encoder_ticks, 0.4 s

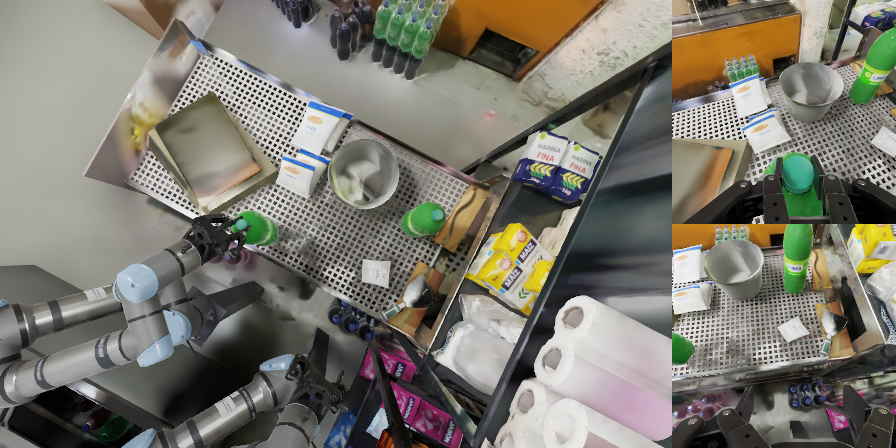R joints 59 -146 115 -84 -75 -29, 260 -173 436, 50 0 -87, 1 -100 1, 87. L joints 55 -133 130 -129 -74 -16, 406 217 389, 68 -15 -72, -22 -97 -1, 31. Camera 493 -39 1333, 6 5 -100, 58 -81 -1
2716,381,3351,1091,1190,1720,87,2670,539,3523,582,1204,1860,31

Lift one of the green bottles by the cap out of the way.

2716,381,3351,1091,1190,1720,87,2671,544,3458,633,1203,1861,0
